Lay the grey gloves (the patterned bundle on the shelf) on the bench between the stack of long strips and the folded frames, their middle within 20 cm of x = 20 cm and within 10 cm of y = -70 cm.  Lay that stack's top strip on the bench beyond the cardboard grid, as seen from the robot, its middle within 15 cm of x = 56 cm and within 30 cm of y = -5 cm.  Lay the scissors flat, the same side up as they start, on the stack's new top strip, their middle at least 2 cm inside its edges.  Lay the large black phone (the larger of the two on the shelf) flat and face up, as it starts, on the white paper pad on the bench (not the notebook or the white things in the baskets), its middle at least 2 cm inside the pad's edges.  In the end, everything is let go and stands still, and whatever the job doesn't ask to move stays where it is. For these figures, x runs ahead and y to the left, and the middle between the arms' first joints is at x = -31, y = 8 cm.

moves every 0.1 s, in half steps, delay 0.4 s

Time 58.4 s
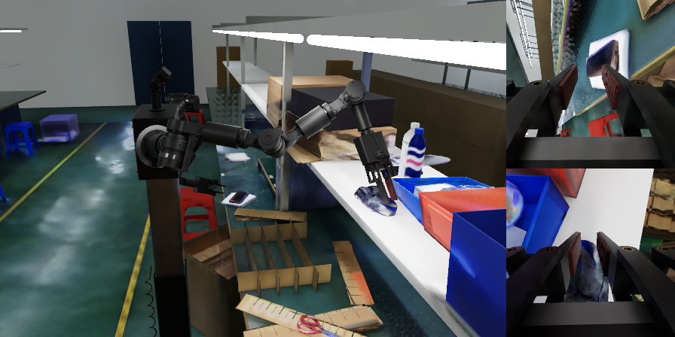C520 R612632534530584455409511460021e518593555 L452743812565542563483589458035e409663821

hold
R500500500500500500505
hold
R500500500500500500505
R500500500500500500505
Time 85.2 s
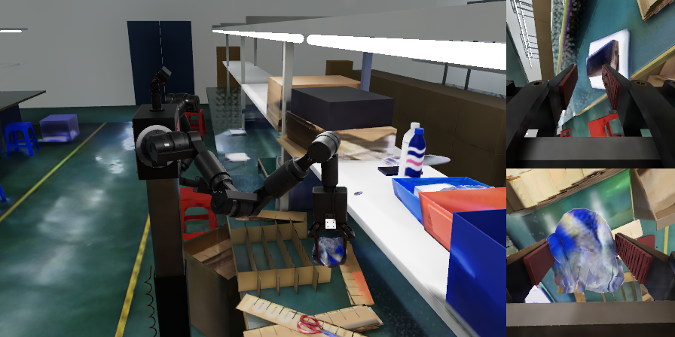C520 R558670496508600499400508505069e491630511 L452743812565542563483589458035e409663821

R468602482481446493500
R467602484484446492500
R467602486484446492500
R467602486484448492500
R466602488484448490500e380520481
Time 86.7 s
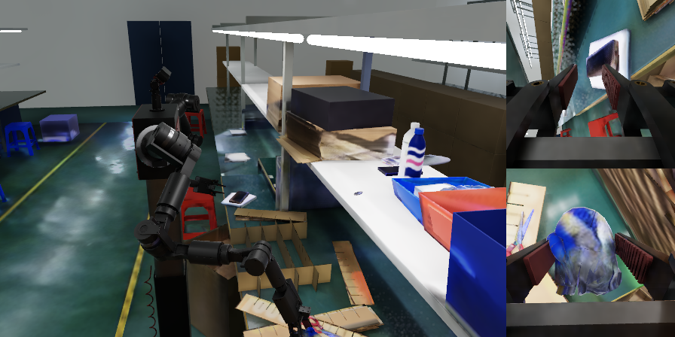C520 R546746486545589489472502404069e429661508 L452743812565542563482589458035e409663821

R546552489
R539548491
R536542494
R532540494
R530538494
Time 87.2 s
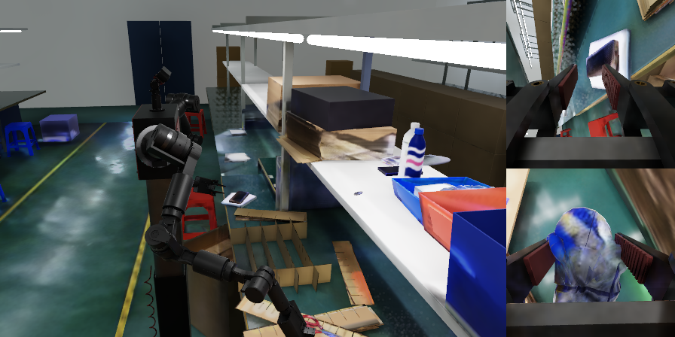C520 R555760483546588489472503404069e435664512 L452743812565542563482589458035e409663821

R525532496
R520526498
R513514498
R506504500
hold
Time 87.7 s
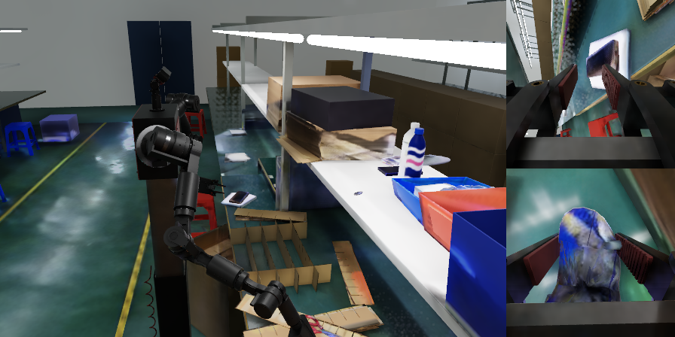C520 R562771481546588489472502404069e446665515 L452743812565542563482589458035e409663821

hold
hold
hold
hold
R500500500500500500517
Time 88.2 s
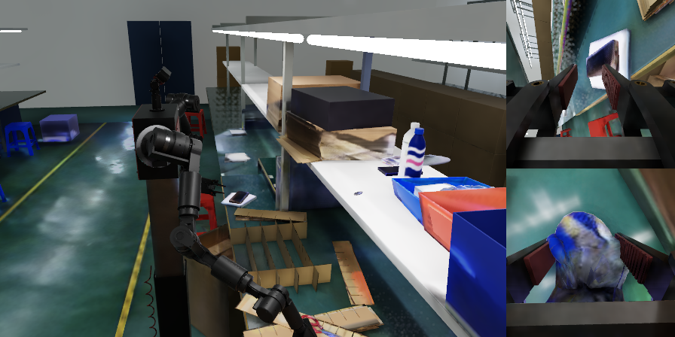C520 R564772481546588489472503404069e449665516 L452743812565542563482589458035e409663821

R498500499500500500517
R500500500500500500514
hold
hold
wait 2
R500486500
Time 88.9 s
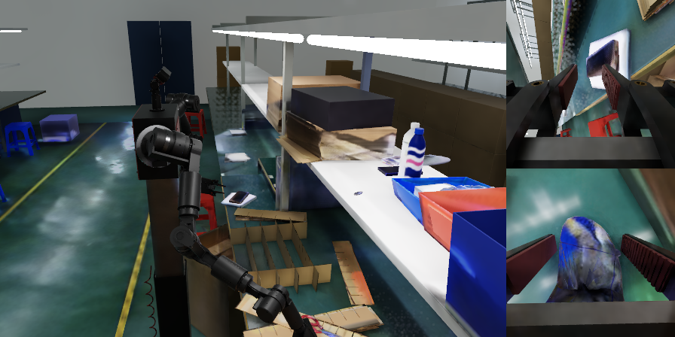C520 R564772481546588489472503404085e449665516 L452743812565542563482589458035e409663821

R500472500
R503448499
R503432497
R500418500
R495412502
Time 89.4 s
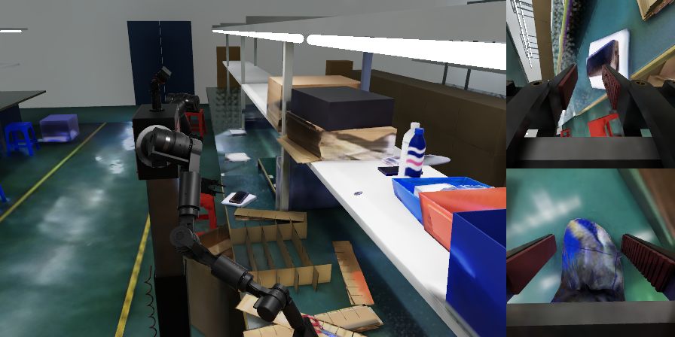C520 R565768482547588490472504404085e448664514 L452743812565542563482589458035e409663821

R489406507
R488404509
R491428507
R492454504
R496480501
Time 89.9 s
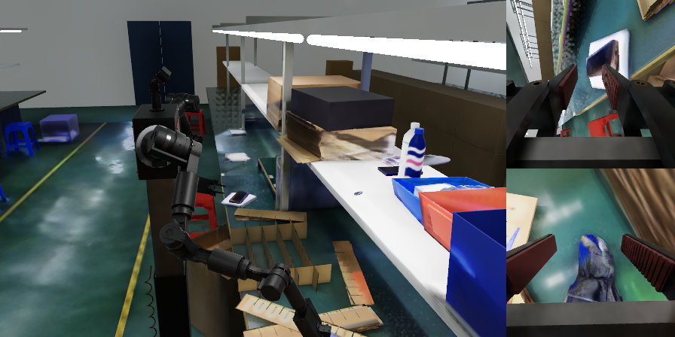C520 R564747484547588490472504404085e443661509 L452743812565542563482589458035e409663821

R499494497
hold
hold
hold
hold
